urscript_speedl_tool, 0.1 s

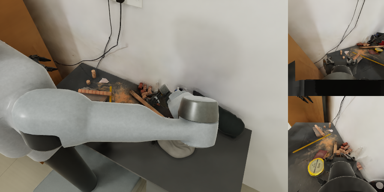R 12 851 654, -48 67 57, 68 -13 72, 22. L -500 692 760, 61 60 53, 65 2 -76, 89. Camera 898, 0 79 62, 100 0 0

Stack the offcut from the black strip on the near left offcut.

speedl(in_tool([0.085, -0.012, -0.020, 0.06, -0.04, -0.60]), a=5) # right
rq_move(207) # right
speedl(in_tool([0.000, 0.000, 0.000, 0.00, 0.00, 0.00]), a=5) # left
rq_move(0) # left
